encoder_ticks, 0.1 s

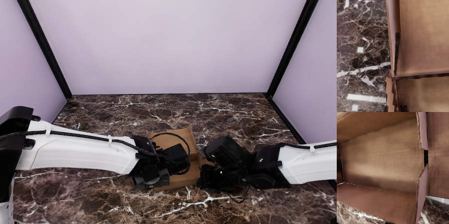R joints 61 89 41 -9 -3 58, 188 -93 39, 26 50 -83, 5 -86 -50, 0. L joints -67 117 80 -46 -25 -71, 219 61 26, 43 6 -90, 10 -99 -2, 10. Camera -87 1 580, 76 0 -65, 0 -100 -1
2745,3056,2516,1949,2015,2713,0,1284,3378,2953,1530,1762,1241,10

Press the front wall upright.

2770,3036,2501,1947,2036,2736,0,1286,3380,2955,1525,1767,1236,8
